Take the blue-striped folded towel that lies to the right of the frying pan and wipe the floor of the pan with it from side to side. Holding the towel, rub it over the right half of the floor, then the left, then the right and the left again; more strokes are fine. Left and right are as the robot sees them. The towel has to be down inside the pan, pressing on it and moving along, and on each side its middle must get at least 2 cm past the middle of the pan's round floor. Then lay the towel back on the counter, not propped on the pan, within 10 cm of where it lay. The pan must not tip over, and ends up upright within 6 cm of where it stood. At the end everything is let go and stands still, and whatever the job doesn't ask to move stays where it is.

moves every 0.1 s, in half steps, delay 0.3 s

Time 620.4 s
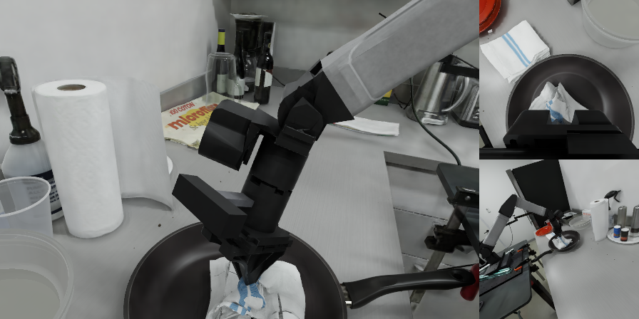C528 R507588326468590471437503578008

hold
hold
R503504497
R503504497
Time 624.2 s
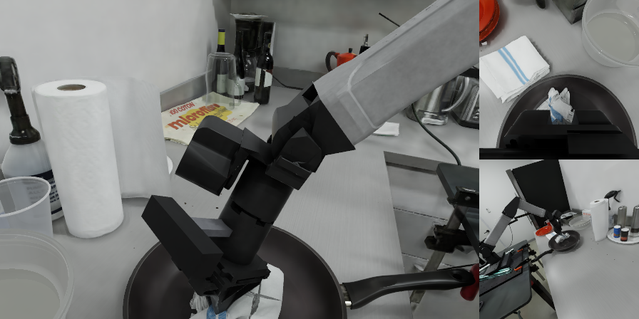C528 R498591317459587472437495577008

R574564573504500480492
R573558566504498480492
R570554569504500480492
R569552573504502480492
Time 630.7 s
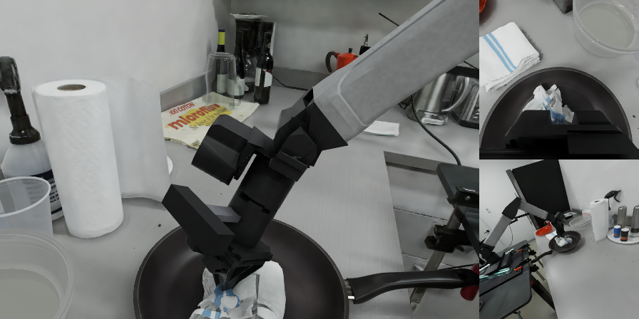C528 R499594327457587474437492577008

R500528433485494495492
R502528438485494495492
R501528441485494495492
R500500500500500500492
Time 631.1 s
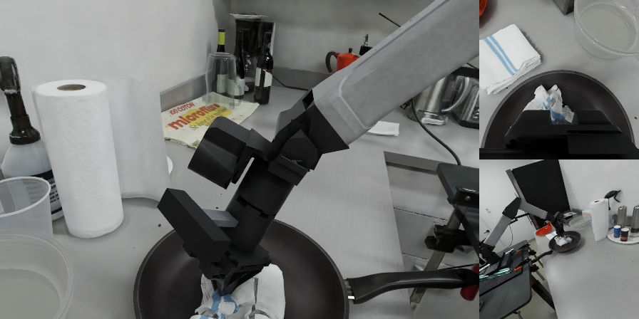C528 R499594325457587475437492578008

hold
hold
hold
hold
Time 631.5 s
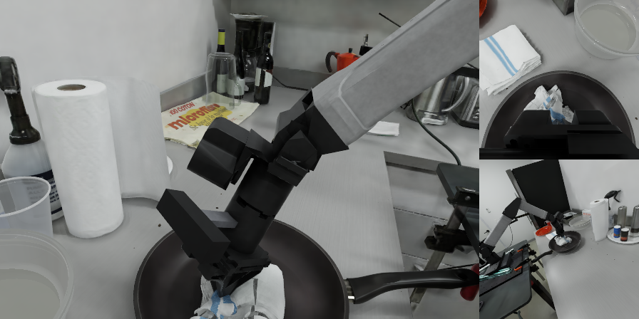C528 R499594325457587475437492578008

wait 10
R504476505
R506452513
R509408526
R509364537
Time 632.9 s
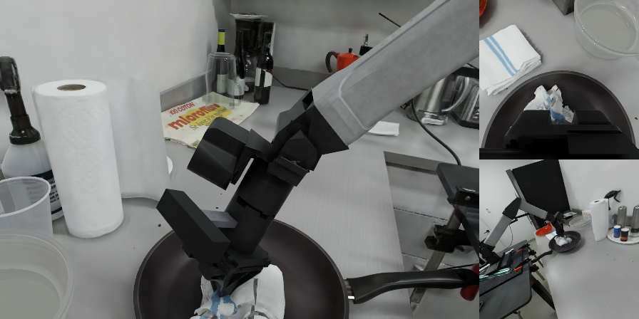C528 R499594325457587475437492578008

R500326564499504511492
R490298583501506520492
R501308605503514524492
R517332617503520524492
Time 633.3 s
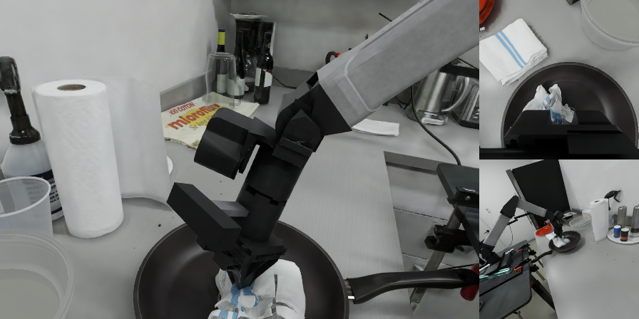C528 R506589327467591473437500578008

R548380625502526517492
R577424629499530508492
R595458624496532501492
R598470622496532501492
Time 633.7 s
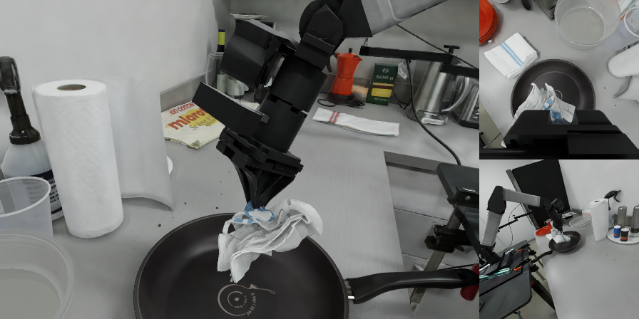C528 R510566344460589478446496584008

R595464622497532503492
R591454623498534507492
R588448625501534507492
R588450622500532506492
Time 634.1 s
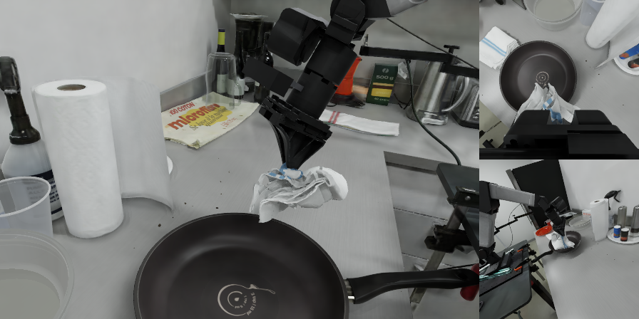C528 R526565367459590485465499594008

R586454624501530507492
R575456636505528509492
R568480640505522509492
R567516635502516506492
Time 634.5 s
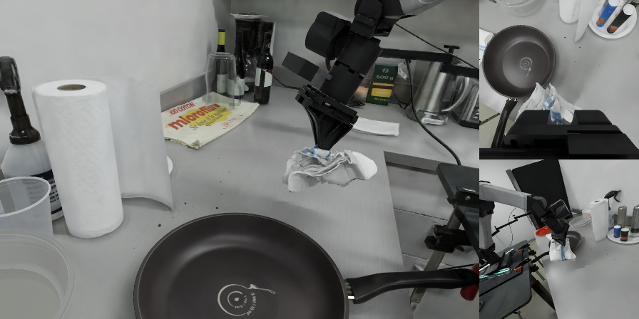C528 R545564387460591491486504599008

R545574607500508503492
R521612582
R469620537500496506492
R425612505502492506492
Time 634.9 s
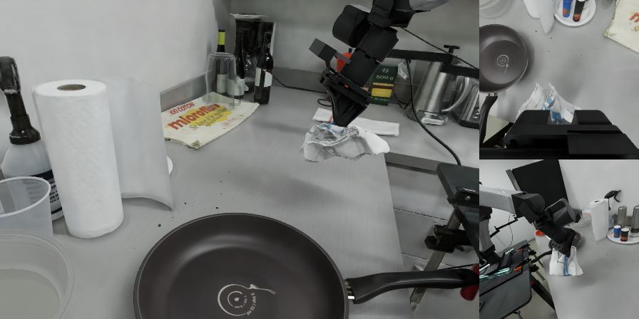C528 R558563410457590500502501600008

R405580485504494507492
R395556477504496507492
R416530483502500506492
R439516494502504506492
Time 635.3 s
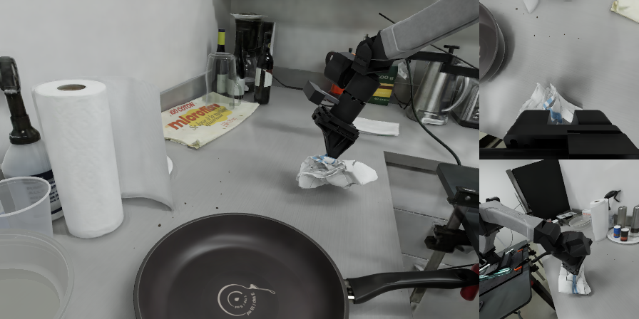C528 R558587416459591498502503600008

R467502505501506504492
R481500506501506504492
R484500503
R484500500
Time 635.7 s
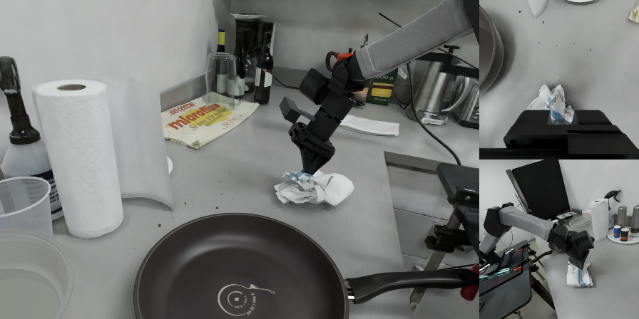C528 R546594412457590498500502600008

R487500498
R486500499
R489500499
R489500499
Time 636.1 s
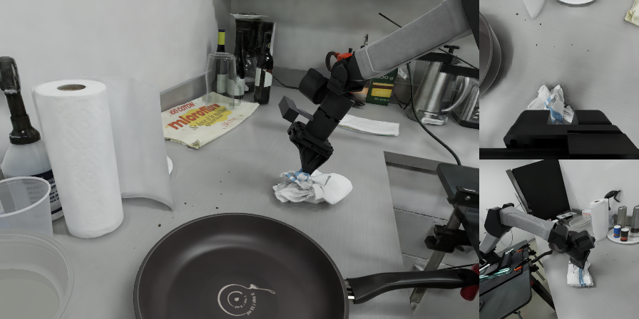C528 R545594413456590499501501600008

R492500499
R494498500
hold
hold
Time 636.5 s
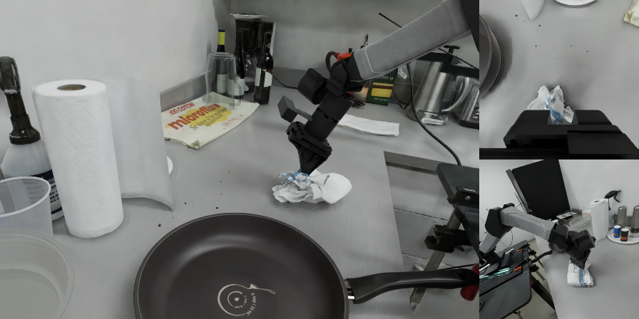C528 R544594413456590500502501600008

hold
hold
hold
hold
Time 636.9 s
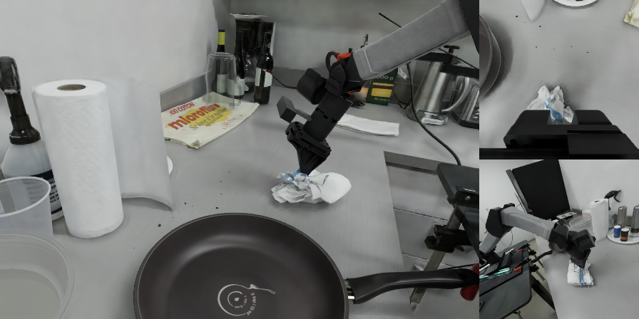C528 R544594413456590500502501600008

R498500501500500500516
R500500500500500500516
R500500500500500500515
hold
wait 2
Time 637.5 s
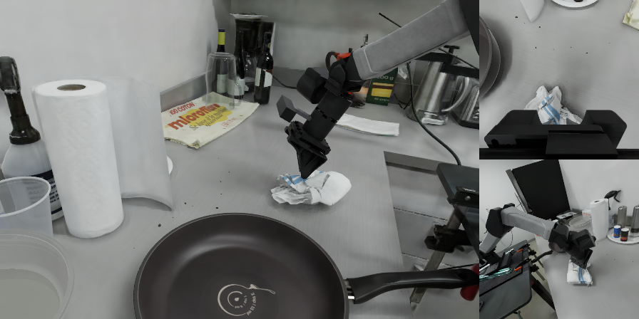C528 R543594413455590500502501600025

hold
R498494501
R497488505
R494466511
R491448514
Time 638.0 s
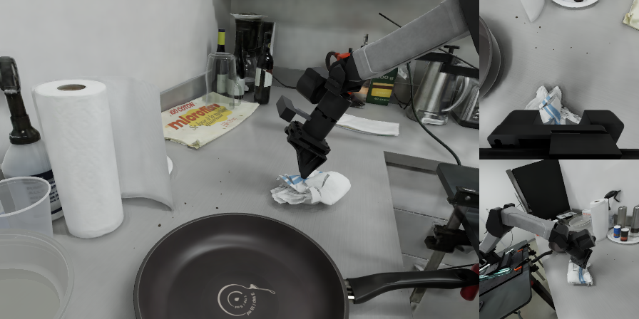C528 R543594413455590500502501600023

R492430509
R497422505
R512416487501500502540
R520396480507500505540
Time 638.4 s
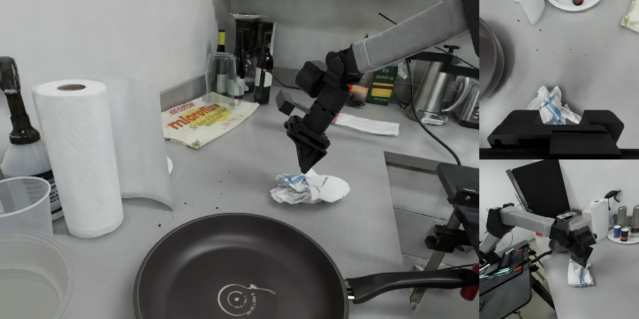C528 R543589414456590499502502600023

R528388471508500506536
R532392470509500508514
R530416471508500506500
R530438471505500503500
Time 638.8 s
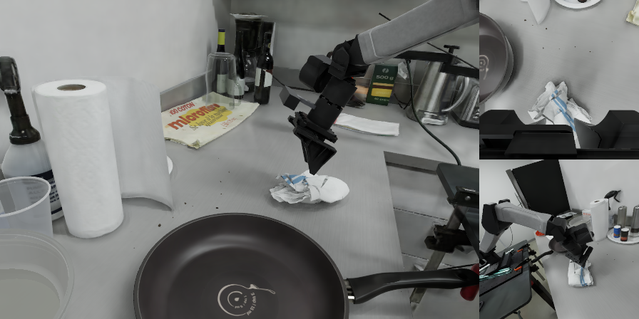C528 R546584409459591496502506600065

R521456484505500503500
R515462495505500503500
R507462505507500505500
R505458506507500505500
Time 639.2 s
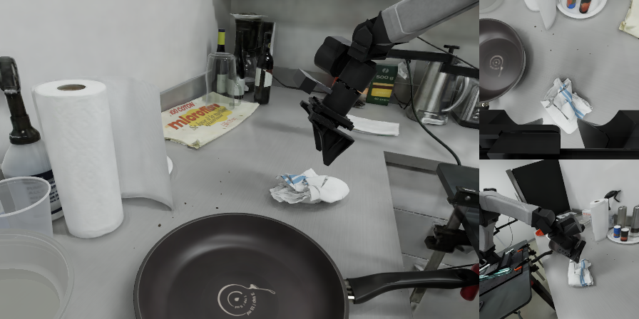C528 R550576404457590497502504600073

R504458507507500505500
R504458507507500505500
R502462509507500505500
R501474507505498503500
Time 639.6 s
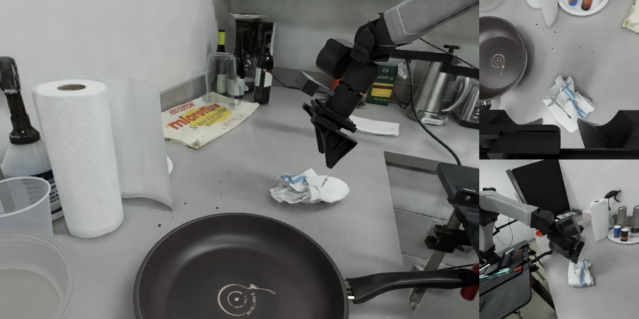C528 R551576403458591496502505600073

R501490502
R504504499
R504506499
R503504500
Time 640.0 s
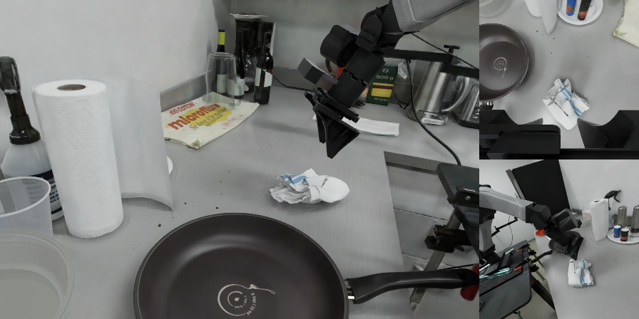C528 R551571403455589500502501600073

R503504500
hold
hold
hold
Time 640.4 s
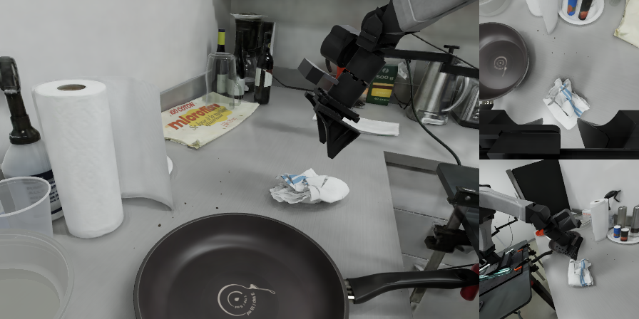C528 R551571403456590499501501600073

hold
hold
hold
hold
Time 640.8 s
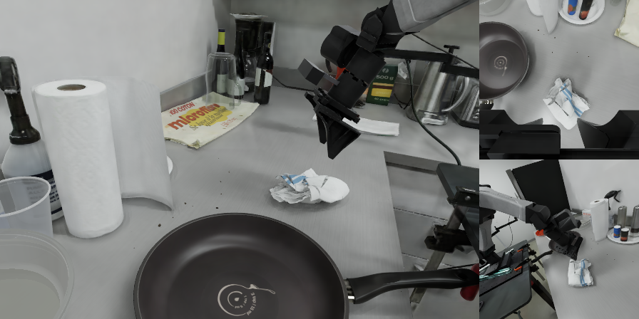C528 R551571403456590499501501600073

hold
hold
hold
hold
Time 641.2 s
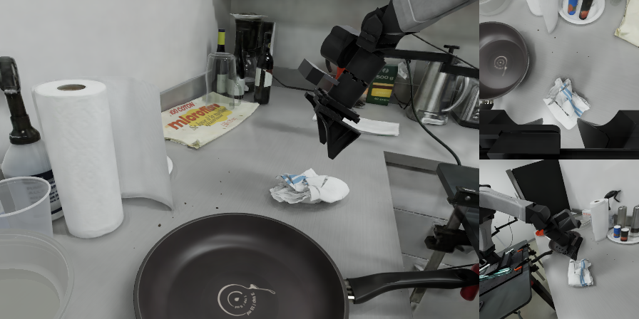C528 R551571403456590499501501600073

hold
hold
hold
hold
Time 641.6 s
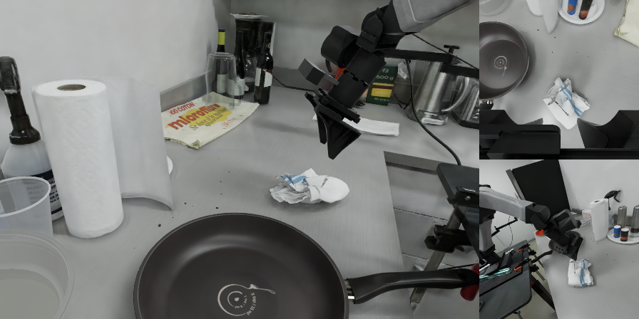C528 R551571403456590499501501600073

done
